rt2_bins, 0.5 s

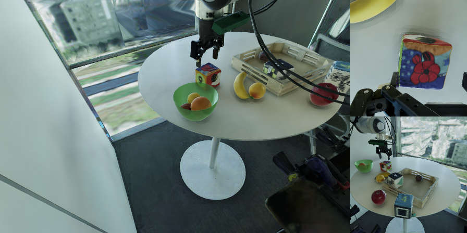R 658 184 107, 1 0 -100, -21 98 0, 88. Camera 143 538 444, 66 -25 -71, -43 -90 -8

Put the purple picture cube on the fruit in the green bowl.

0 130 131 127 128 128 128 1
